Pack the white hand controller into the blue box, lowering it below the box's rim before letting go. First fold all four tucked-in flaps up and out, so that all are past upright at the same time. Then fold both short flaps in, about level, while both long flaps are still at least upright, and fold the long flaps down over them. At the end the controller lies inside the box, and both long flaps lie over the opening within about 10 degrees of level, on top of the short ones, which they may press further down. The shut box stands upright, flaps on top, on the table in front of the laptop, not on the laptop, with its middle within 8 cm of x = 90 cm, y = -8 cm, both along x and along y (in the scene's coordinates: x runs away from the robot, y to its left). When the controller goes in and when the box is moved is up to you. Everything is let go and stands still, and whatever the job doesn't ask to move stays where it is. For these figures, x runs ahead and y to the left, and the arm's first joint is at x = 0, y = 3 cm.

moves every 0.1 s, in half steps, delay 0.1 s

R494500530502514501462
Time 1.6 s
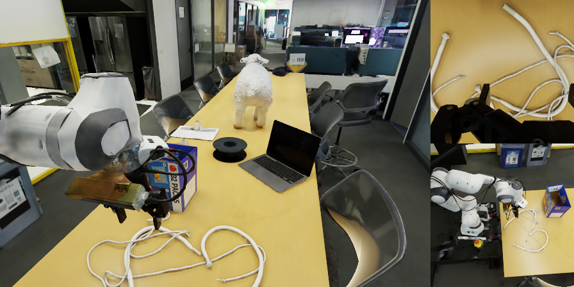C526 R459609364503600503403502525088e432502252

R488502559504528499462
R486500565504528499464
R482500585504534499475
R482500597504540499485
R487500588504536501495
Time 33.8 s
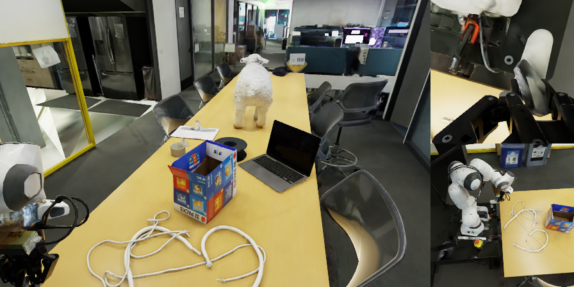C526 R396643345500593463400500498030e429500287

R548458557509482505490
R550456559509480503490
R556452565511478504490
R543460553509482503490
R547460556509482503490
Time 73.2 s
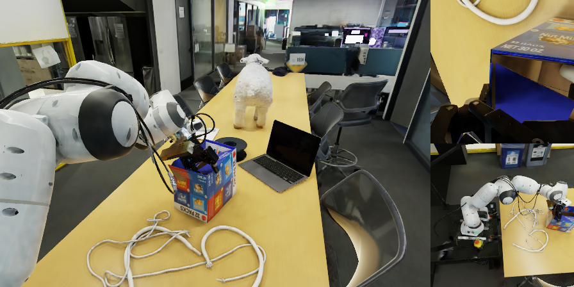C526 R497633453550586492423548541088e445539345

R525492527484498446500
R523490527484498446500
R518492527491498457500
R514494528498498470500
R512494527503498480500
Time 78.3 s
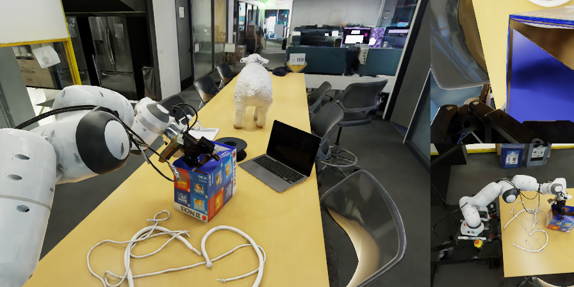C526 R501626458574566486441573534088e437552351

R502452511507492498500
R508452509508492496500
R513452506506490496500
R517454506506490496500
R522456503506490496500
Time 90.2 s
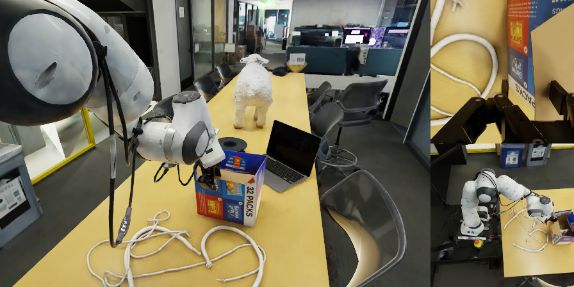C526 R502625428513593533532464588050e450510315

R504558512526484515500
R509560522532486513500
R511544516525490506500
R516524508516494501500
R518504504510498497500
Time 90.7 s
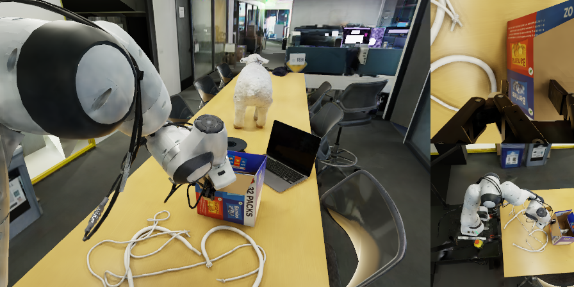C526 R501635430501589545529457585050e457513318

R513492504510500497500
R509444516513488498500
R509402522517476499500
R508364526516468501538
R503342522518462504538
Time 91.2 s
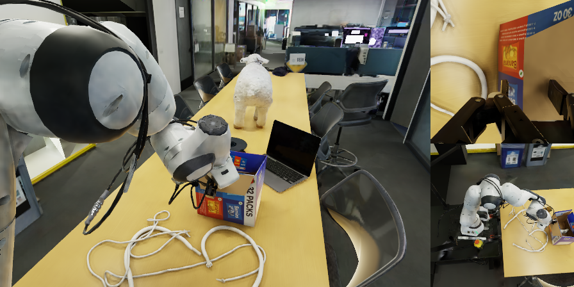C526 R502630434498587549524452585051e459513317

R495372521517456506536
R487416521519452506526
R485458525519450506517
R486484529519448506507
R490492535520448505500
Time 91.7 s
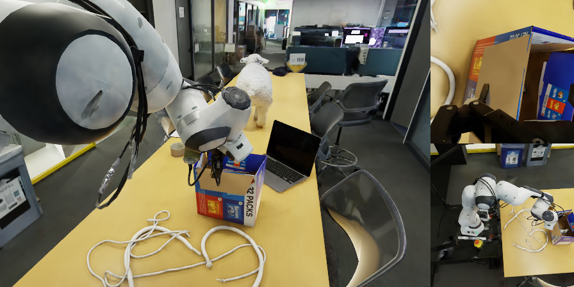C526 R500611439481581555503444583089e460510311

R493492540521448505500
R493490544523448508500
R495488547523448508500
R497486547523448508500
R496486549523450508500
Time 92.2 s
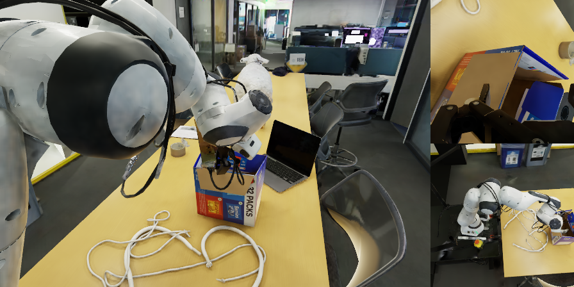C526 R497610444461575554479436574088e467515315

R496490549525450508500
R494494549523448508500
R492516548523448508500
R488538549521448505500
R496538537516462503500
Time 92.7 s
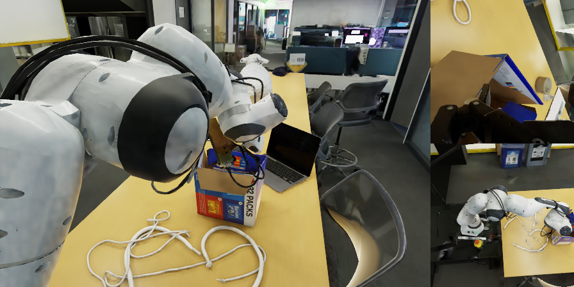C526 R493608452441566547462426556088e476524322

R494542536516464503500
R495538532514466503500
R494532530514466503500
R501522523510476501500
R502524520511478499500
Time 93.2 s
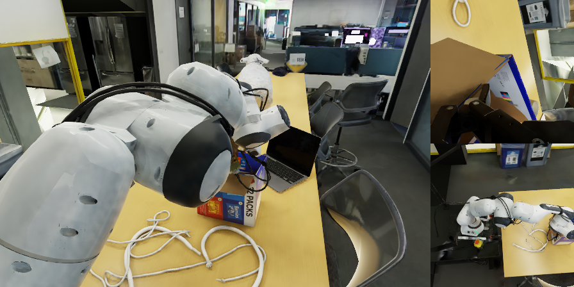C526 R490615457429559539455420540088e483538330

R499530516509480499500
R497526516509480499500
R497528516507482498500
R495532515507482498500
R495538515507482498500
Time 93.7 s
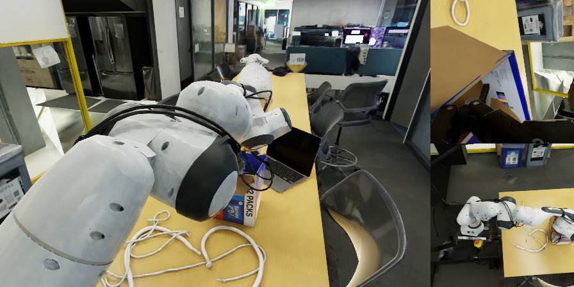C526 R489616459425557534453418532088e485546333

R493542515507482498500
R496532511505486497500
R501516509503490497500
R504504506503494497500
R505498504503494497500
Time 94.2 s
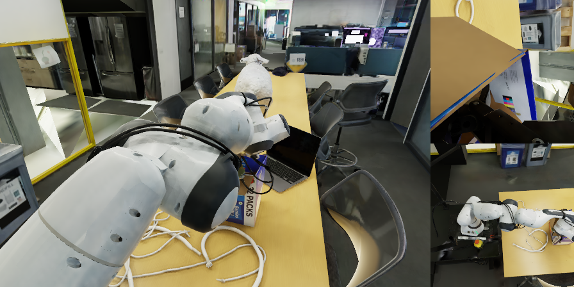C526 R488622461423556531451417528088e486553336

R504498501501494496500
R502500501501494496500
hold
R499504502
hold
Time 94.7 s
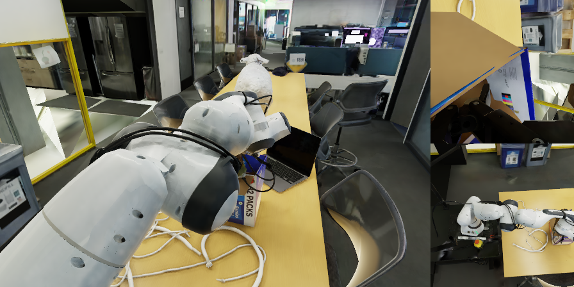C526 R489621461423557530450418526088e486555337

hold
hold
hold
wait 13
R489500502500496500500
R480502508500492500500
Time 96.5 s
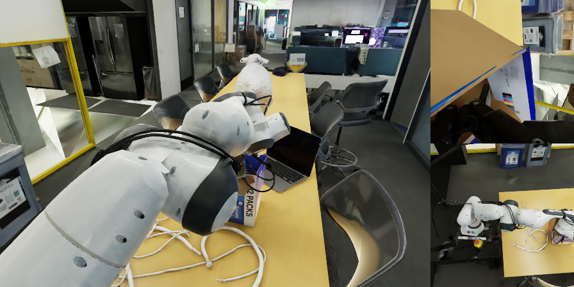C526 R488621461423557529449418526088e486556338

R482502509500492500500
R488504511
R493522515
R496538513
R495552515
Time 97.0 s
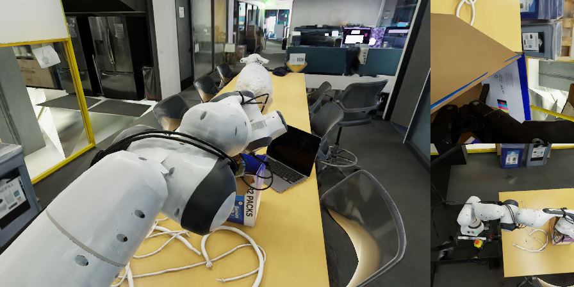C526 R486622461422557526448418524088e485557338

R494558517
R495560521
R496560524
R494548525503504497500
R492534525504504495500
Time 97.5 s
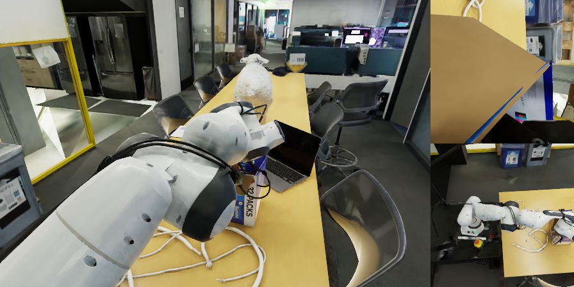C526 R483630461421556524450417524088e485561340

R489522521504504495500
R485516518504504495500
R489514515503504497500
R492512512
R497510509
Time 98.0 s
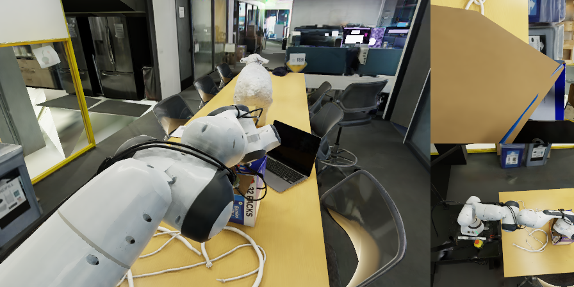C526 R481633462421556525449417523088e485562341

R499508508
R501508509
R497506508
R497502503501502498464
R497498501500502500464
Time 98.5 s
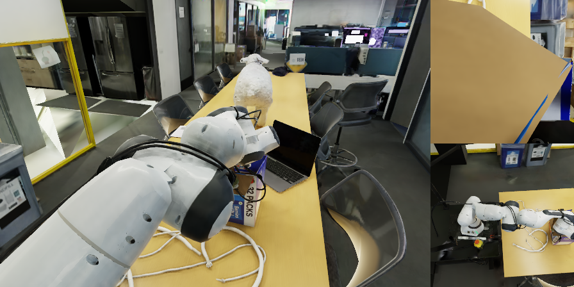C526 R481635463422557527448418524086e484562341

R498496499500500500466
R500494500500500500477
R501504496498500499486
R503504497498500499486
R504504499498502499486
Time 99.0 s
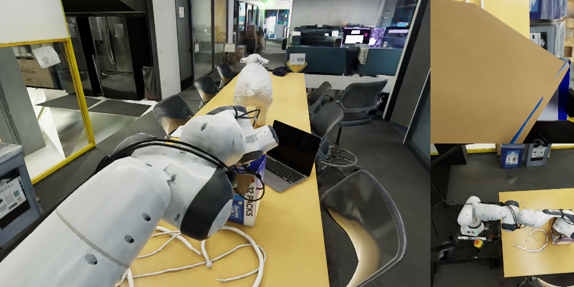C526 R481634464422557527448418523066e484561341

R504504499
R504504499
R504504499
R504504499
R505504497497502495490
R507506498498502489490
R511508498494500479490
R512510496493500470490
R515510494491500463490
R515510494489498456490
R513510492488498456490
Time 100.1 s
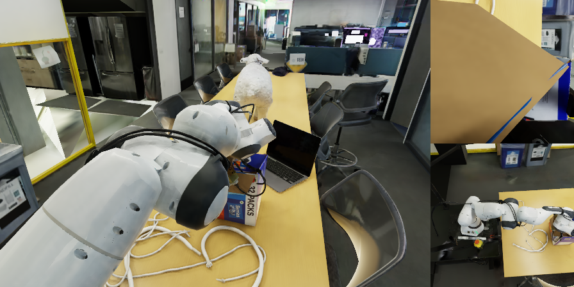C526 R483634464431567527437426525067e481555341

R511510491488500456490
R511510491488500456490
R510510489488500456490
R510508489488500456490
R508508488487500458490
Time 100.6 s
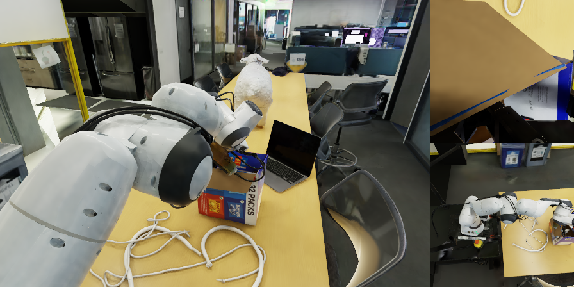C526 R486634464449583524422444527067e475547341

R509508486487500458490
R507506485487500458490
R506506487487500458490
R506504487487502458490
R504504489486502459490
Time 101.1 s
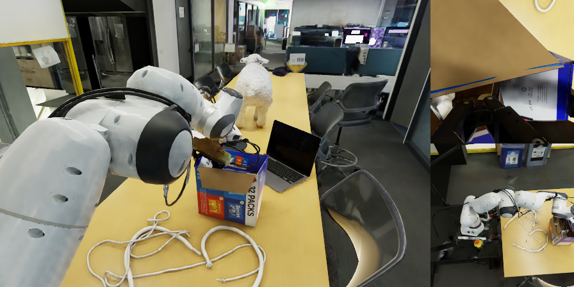C526 R490633463472594520410467530067e467541341

R503502491486500459490
R497504495491500471490
R492504497494498481490
R490506499497498490490
R489506501497498495490
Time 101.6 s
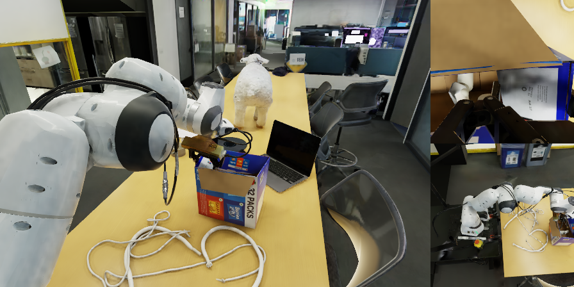C526 R492633462490598515406485532067e461537341

R489506501
R487506502
R484506503497498497521
R484506503496498499521
R484506503497498501521
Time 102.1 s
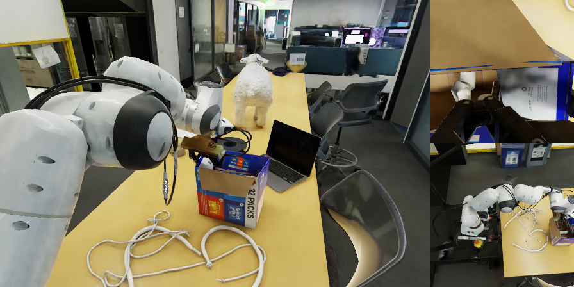C526 R492633461493599514406488532071e460537341

R488504504499498502513
R496500505
hold
R503500503
R503500503
R503500503
R503500503
R501500503
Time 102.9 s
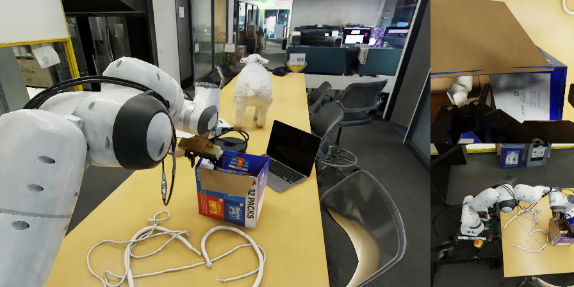C526 R490633461492599514406488531088e460537341

R501498504
R494502506504486508500
R485508508509472516500
R485506508514472528500
R485502508516480539500
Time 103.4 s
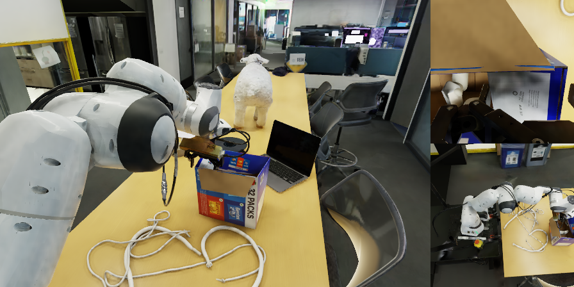C526 R489634462487598515404483524088e463538341

R489494507517490548500
R489488509518494553500
R486486510519496555500
R483486513519498555500
R480486514519500555500
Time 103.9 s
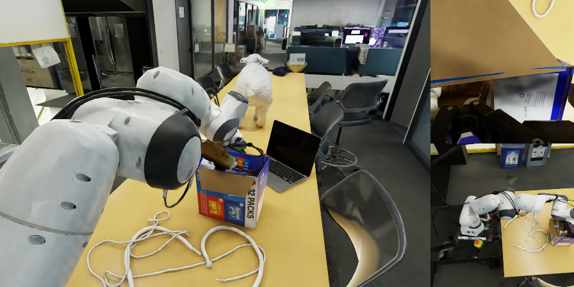C526 R488633462458587524414453518088e473542338

R480486514519500555500
R480484516519502555500
R482482515519502555500
R484488516516502539500
R487492514511500523500
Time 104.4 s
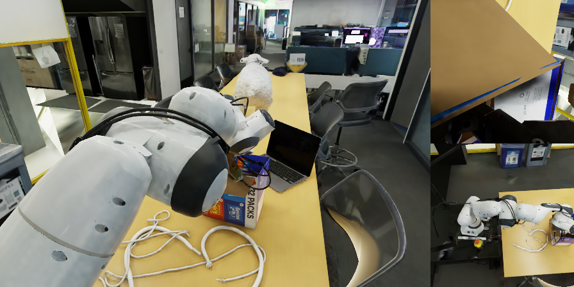C526 R487631462435569531431429515088e482548337

R485496514509498511500
R479494512506498506500
R479494512504498506500
R482496509
R490500505
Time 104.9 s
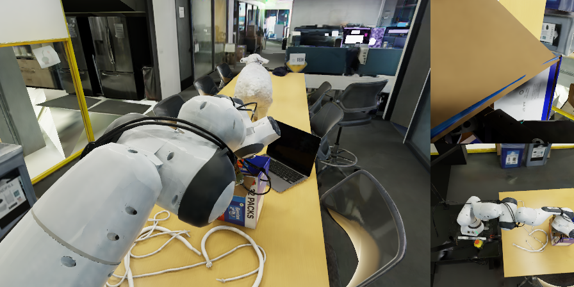C526 R487630463431563534437424513088e484551336

R494504504
R497506501
R503504499
R503504499
R503502497
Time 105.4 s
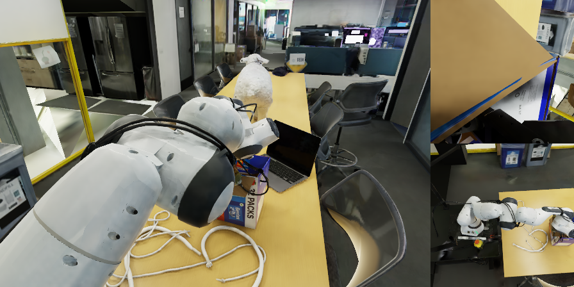C526 R485630464429562534438423512088e484551337

R503500499
hold
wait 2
R506498496
R511498493500502500500
R516498491
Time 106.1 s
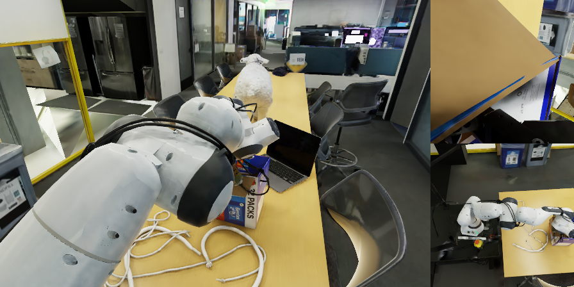C526 R486630464430562534437423512088e484551337

R519496487500504500500
R516494489
R511494491
R503488492
R496482494
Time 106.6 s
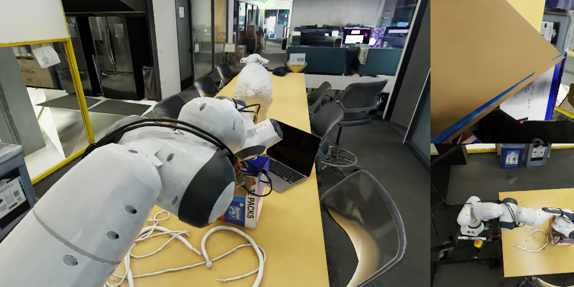C526 R488630463430563535437423513088e484551337

R491478495
R489474494
R496462499502504494500
R504452501504508489500
R504442506505512485500
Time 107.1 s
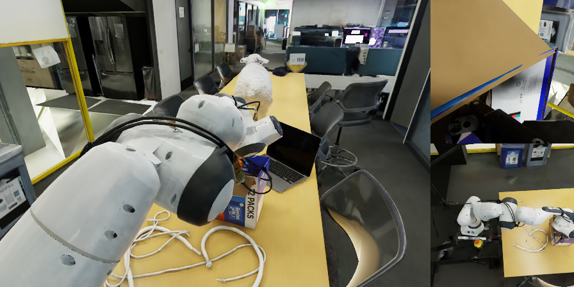C526 R488627464431563536437423512088e484550336

R504438508506516481500
R493440508506518477500
R484446505505518474500
R475460500499514466500
R470470494495514458500
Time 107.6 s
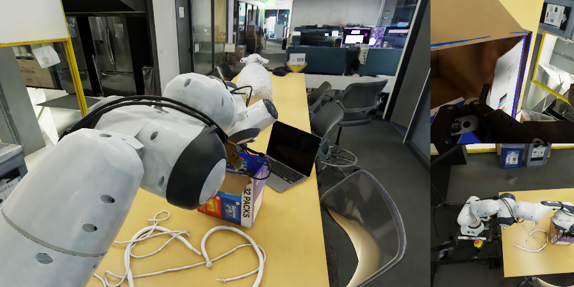C526 R489616469440567544430430511088e480541334

R467482491491512451500
R468490487491512446500
R467494487491510446500
R467498485493510447500
R472504484495510447500
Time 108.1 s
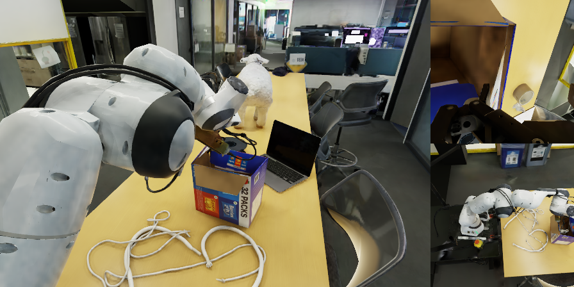C526 R482611473465582545413454515088e467531334

R474508485495508446500
R469512485495508446500
R462514487496506448500
R457520490496506448500
R456526492498504449500
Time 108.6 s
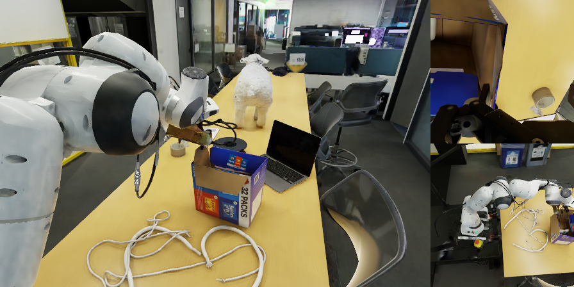C526 R477613474491590543404481518088e456527334

R468520487500504464500
R482514485501504479500
R497508484503502491500
R508504484504502495500
R505468466504502495500
